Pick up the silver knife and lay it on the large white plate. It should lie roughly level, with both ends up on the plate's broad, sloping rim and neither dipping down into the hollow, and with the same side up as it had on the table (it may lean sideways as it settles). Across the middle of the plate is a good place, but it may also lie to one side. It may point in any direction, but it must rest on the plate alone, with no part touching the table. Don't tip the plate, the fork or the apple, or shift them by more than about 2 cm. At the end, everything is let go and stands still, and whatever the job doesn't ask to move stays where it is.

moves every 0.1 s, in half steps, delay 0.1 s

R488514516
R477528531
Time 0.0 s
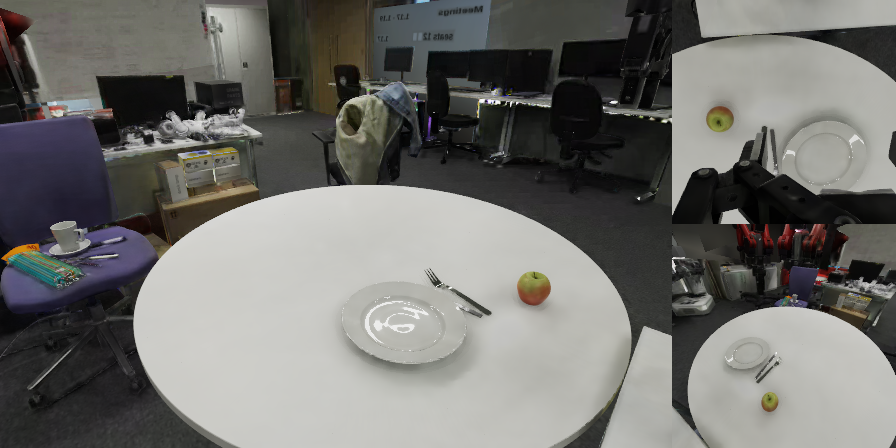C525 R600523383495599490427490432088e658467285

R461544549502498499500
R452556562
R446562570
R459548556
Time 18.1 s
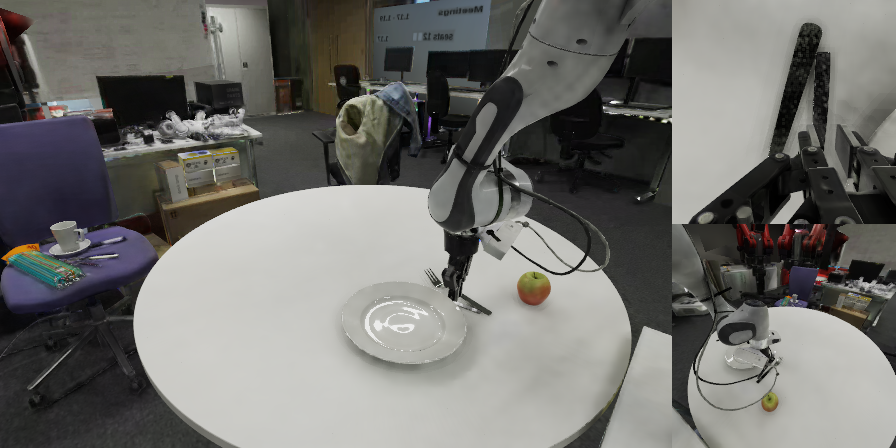C525 R565630428501600499441500420018e592476362

R498508507
hold
hold
R499494498
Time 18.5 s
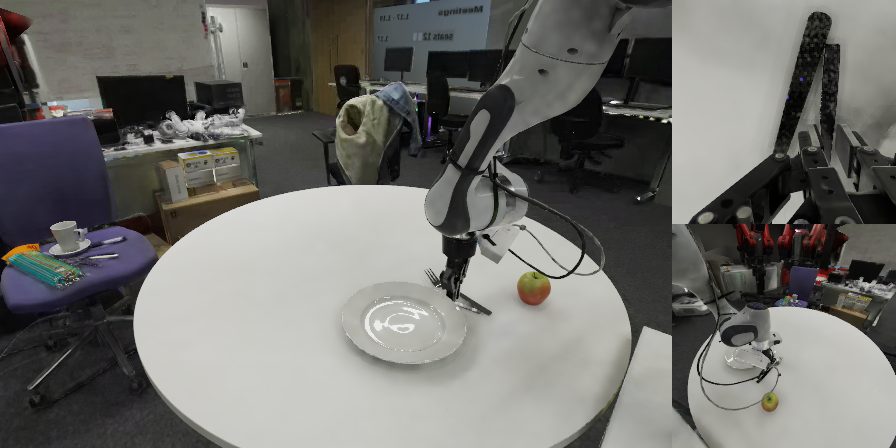C525 R564632429500600500441500419018e590478364

R501494496
R501494496
R501494496
R501494496
R501494496
R501494496
R501494496
R501496496
R503496495
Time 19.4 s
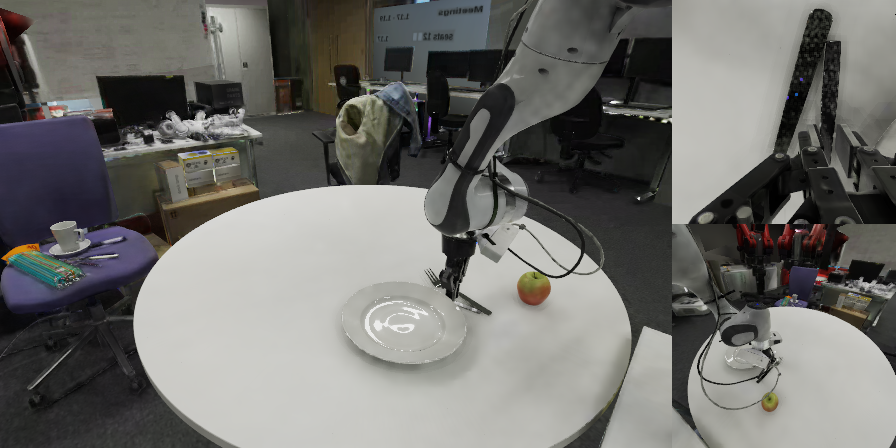C525 R564632430500600500441500419018e590478364

R502498493
R502500493
R503500495
hold
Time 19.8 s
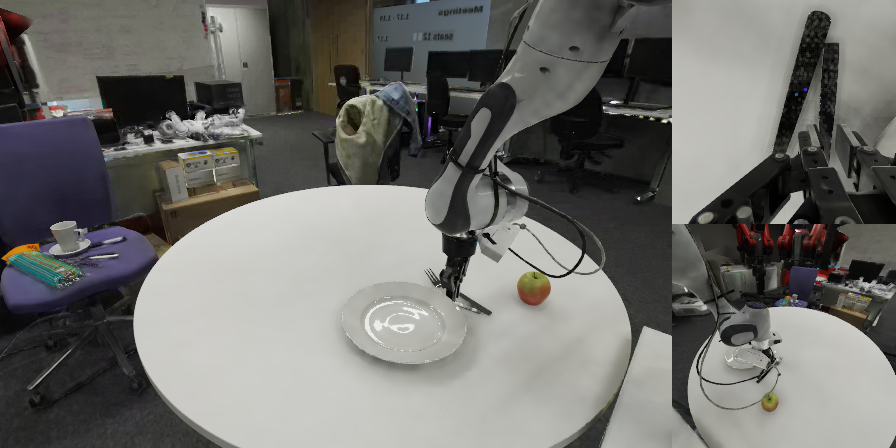C525 R564631429500600500441500419018e591477363

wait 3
R500504500
R500508500
R500510500
R498514501
R499514502
R499516504
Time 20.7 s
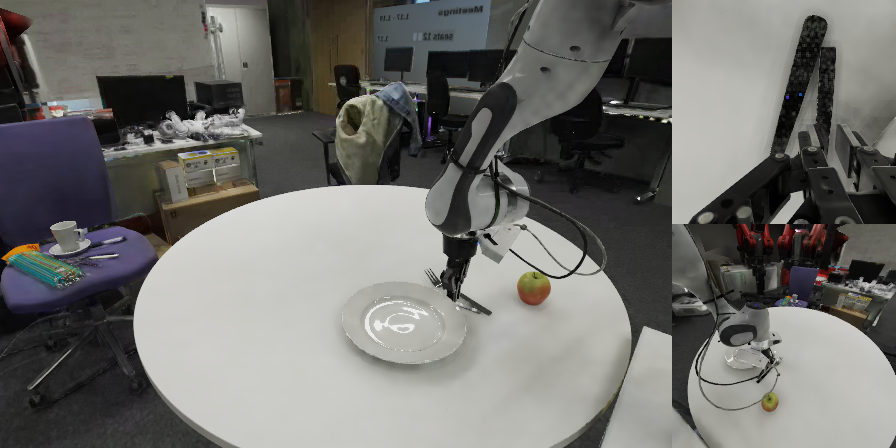C525 R564631428500600499441500419018e591477363

R500516506
R502518506
R502518506
R502520506
R500520506
R500520508
R500520508
R501520510
R499520511
R499518511
R499518511
R499518511
R499516511
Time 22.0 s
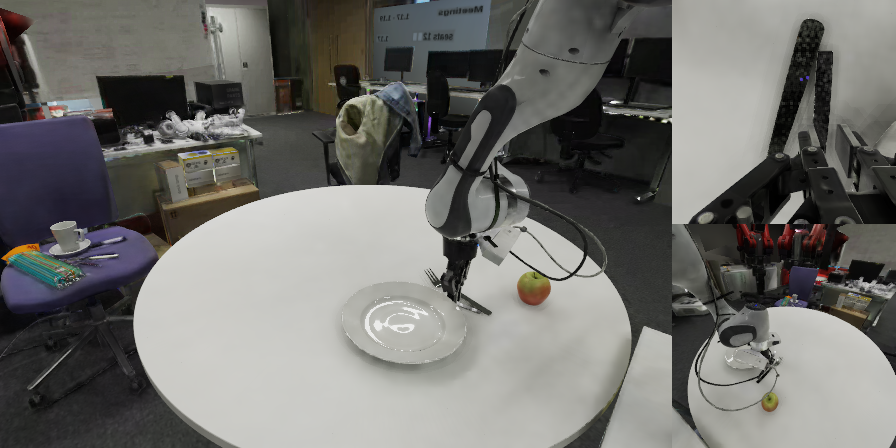C525 R565633428500600499441499419018e590478364

R499512511
R497508511
R498506507
R497506505
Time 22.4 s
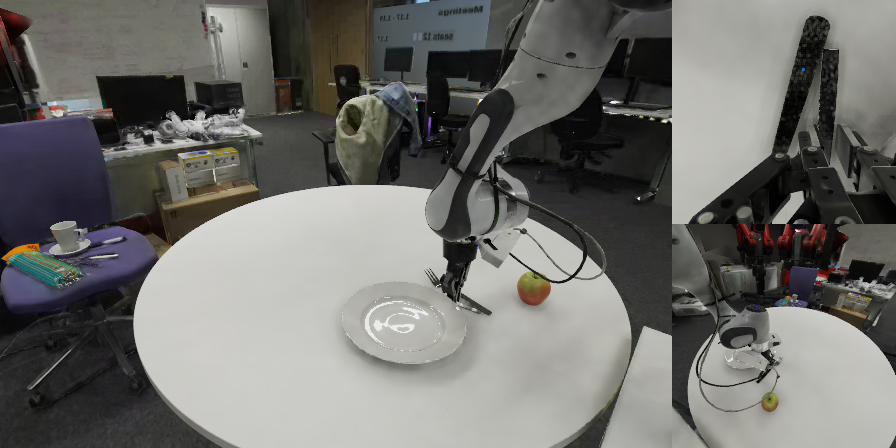C525 R565634429500600500440500420018e590479365

R499506502
R498506501
R500506500
R500506500
R500506500
R500506500
R500506500
R500506500
R502506499
R501506498500500500496
R501506498
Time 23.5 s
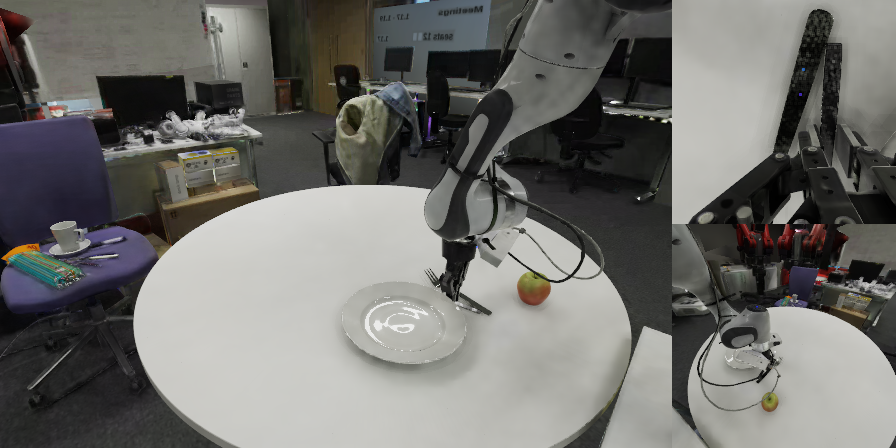C525 R564634429500600500441500419018e590479365

R501506498
R499506496
R499506496
R501506496
R501506496
R499506496
R499506496
R501506496
R499506496
R499506496
R501506496
R501506496
R499506496
R499506496
R501506496
R501506496
R501506496
R501506496
R499506496
R501506496
R501506496
R501506496499500498486
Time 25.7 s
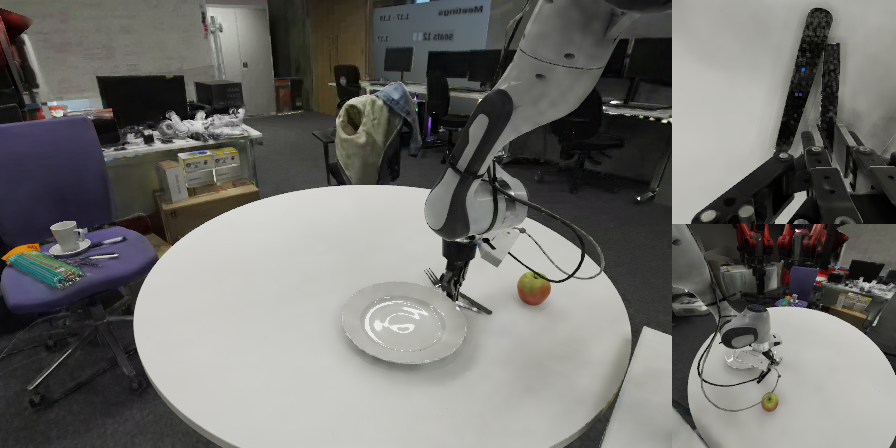C525 R564634430500600500441500420014e590479365

R501506496499500498486
R500506494498500499489
R500506494498500499490
R500506494498500499490
R500506494
R500506494
R500506494
R500506494
R500502494
R500498494
R500494494
R500490494
R500486494
R500484494
R500484494
R500484494
R500484494
R500484494
R500484494
R500484494
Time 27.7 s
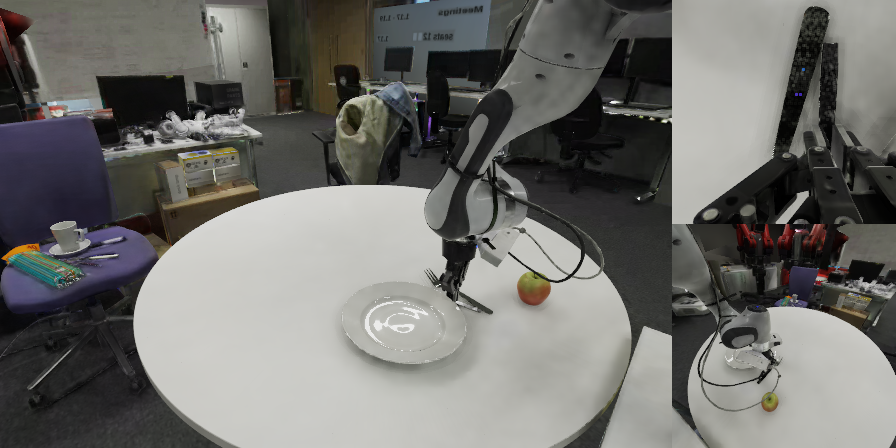C525 R564634430500600500441500420011e590479365

R501484496
R501484498
R504486501
R504492501
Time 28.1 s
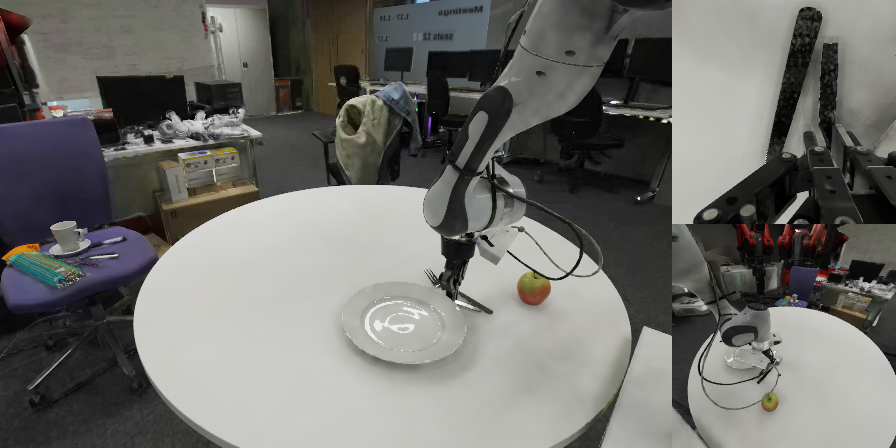C525 R564632429500600499441499419011e590478364

R506496498
R505500497
R505502495
R503502495
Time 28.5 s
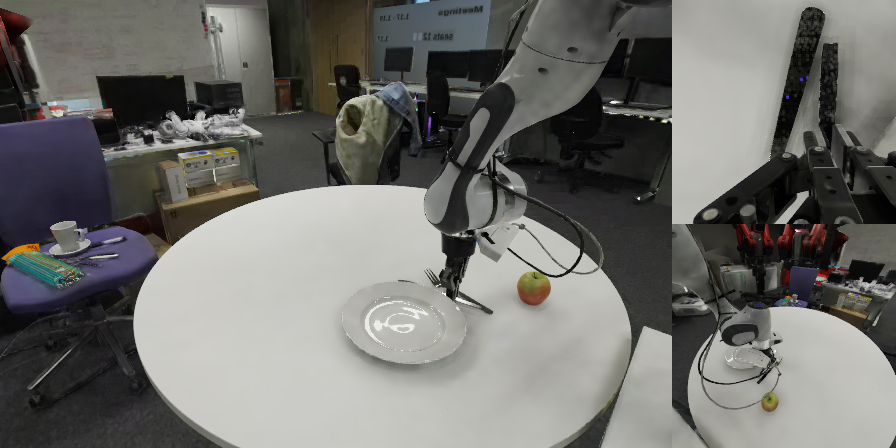C525 R564632429500600499441499419011e591478364

hold
hold
hold
hold
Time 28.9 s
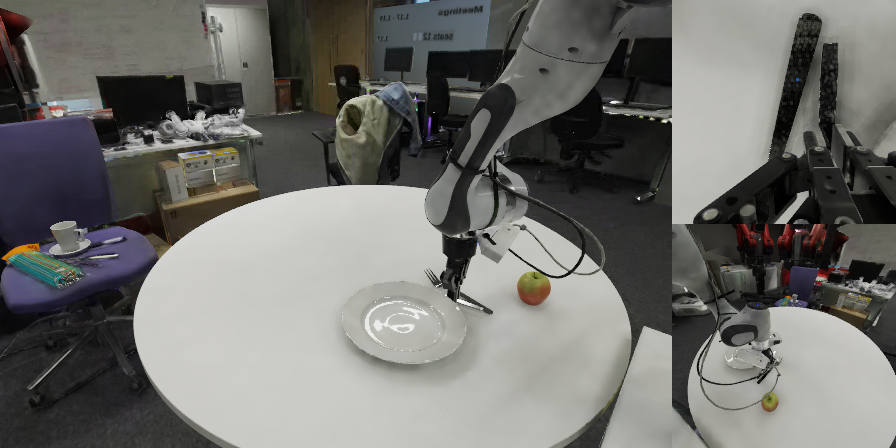C525 R565632429501600499441499420011e591477364

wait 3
R501488504
R501474504
R502454506
R501440502
R498428494
R496420486
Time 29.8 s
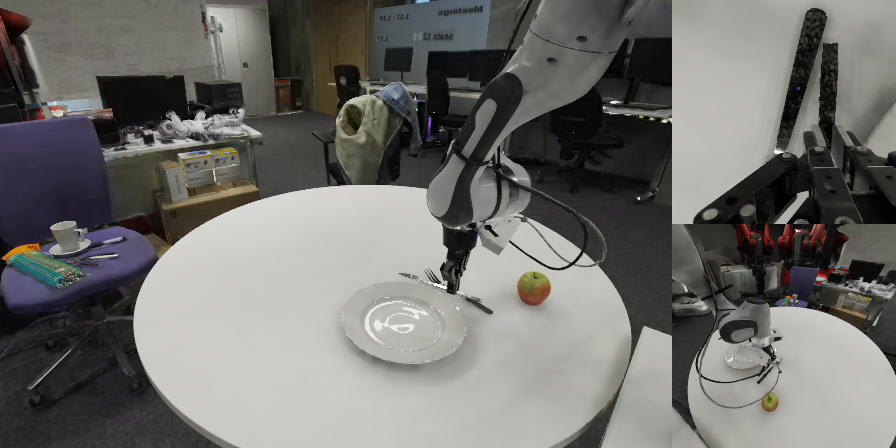C525 R564626431500600501441501419011e592474361

R484424471
R474430457
R457450439
R446468427
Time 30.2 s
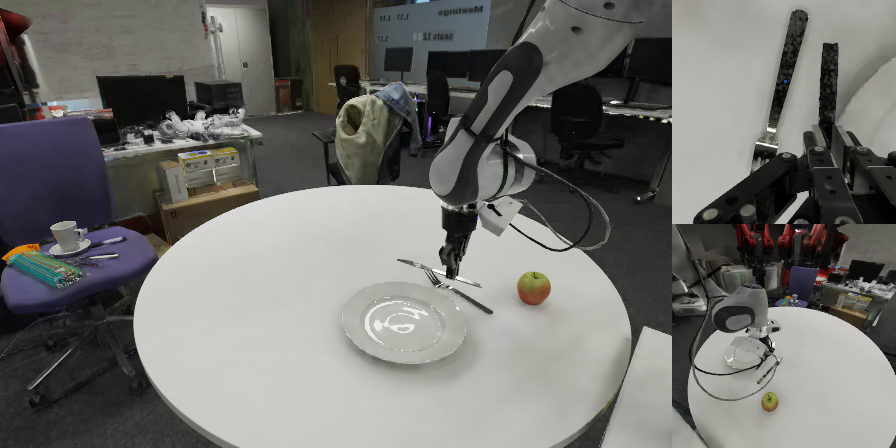C525 R562616428500600501441501420011e595469355

R454484435
R452498434
R450506435
R454510442
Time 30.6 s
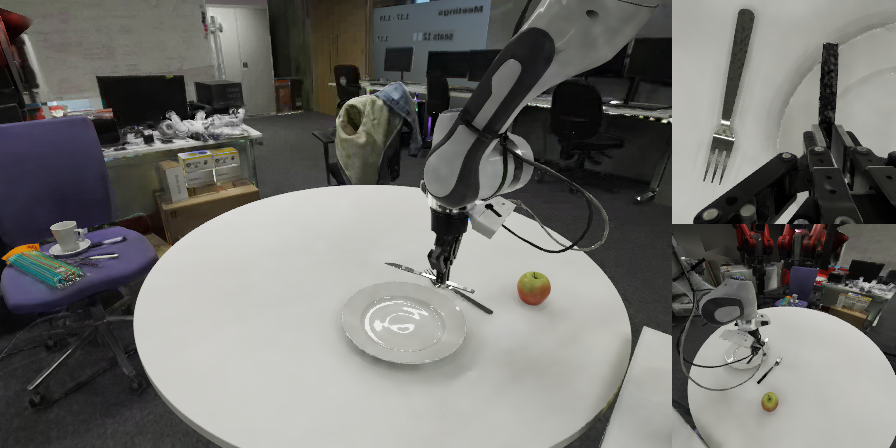C525 R553613417500600500441500420011e595466349

R448520441
R446526444
R455524460
R461534469
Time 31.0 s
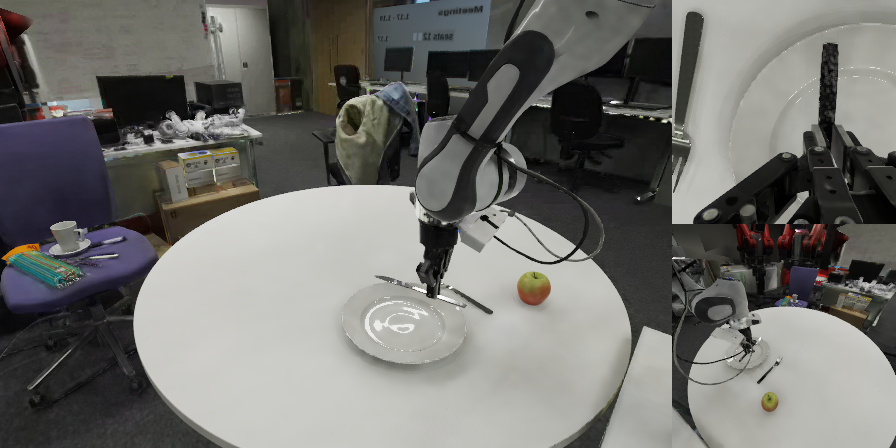C525 R547615409501600499441500419011e593466347

R465542478
R471544485
R475546490
R478544493
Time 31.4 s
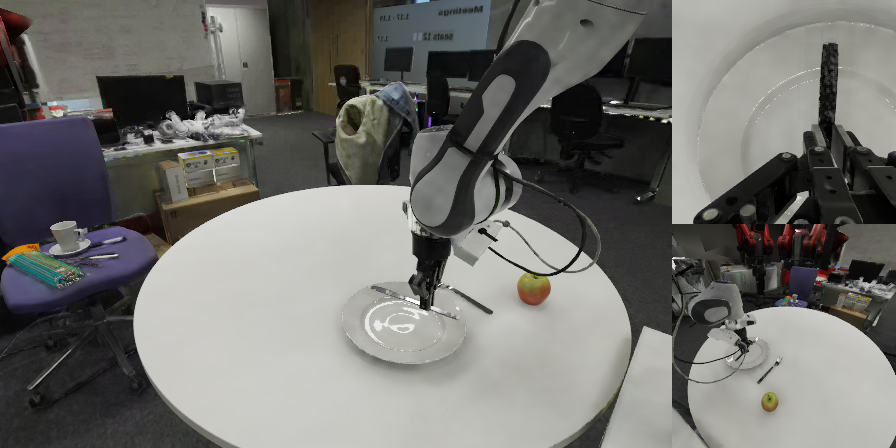C525 R543618404501600499441500419011e590467346

R479540497
R482538501
R480536503
R480532503
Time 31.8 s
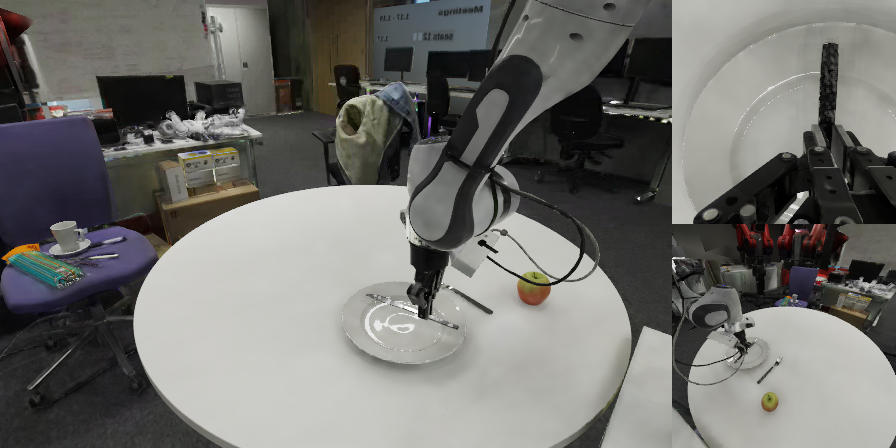C525 R542622403502600499441500419011e588469347

R481530505
R481528507
R481526507
R482526509
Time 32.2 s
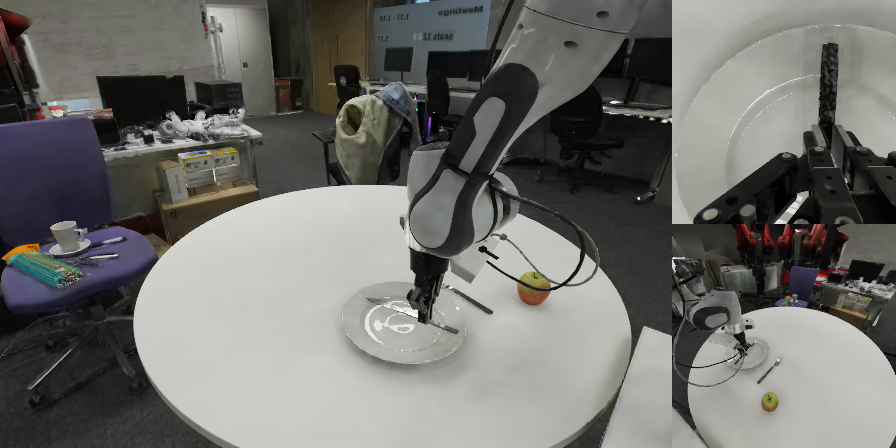C525 R542624402502600500442501419011e587470348

R480524509
R480522509
R480520509
R480518509
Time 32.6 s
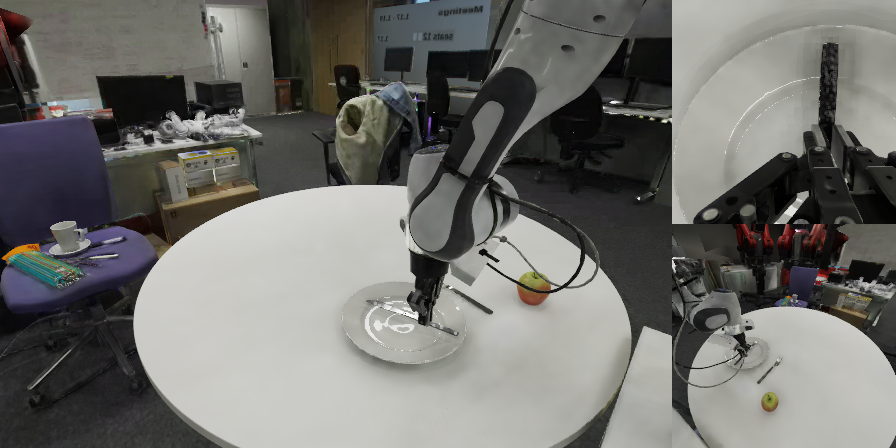C525 R543625402502600500442501419011e586470349

R480518509
R482516509
R490514509
R496508507
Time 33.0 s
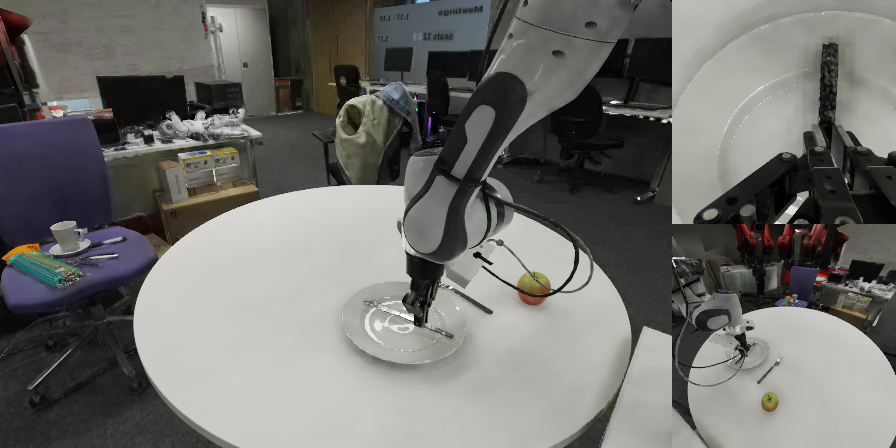C525 R540627403501600499440500420011e585472350

R501502504
hold
R503496497
R501496496
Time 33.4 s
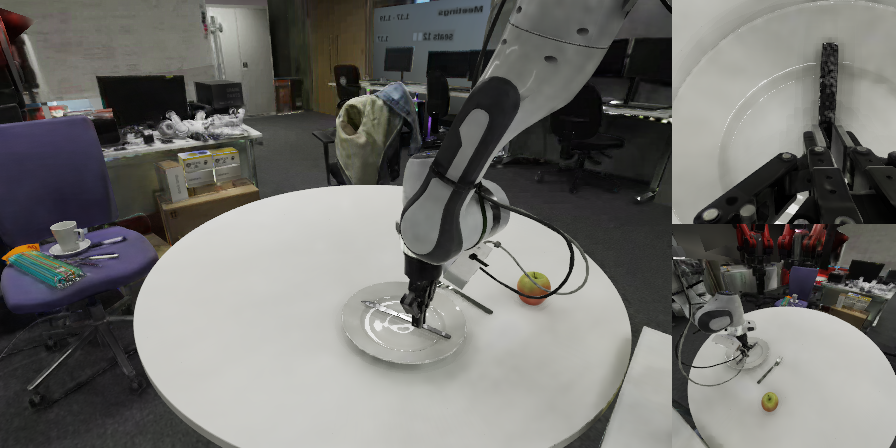C525 R540628404500600499440500420011e584473351

R501496496
R501496496
R501496498
R503496497
R503496497
R503496497
R503496497500500500518
R503496497500500500518
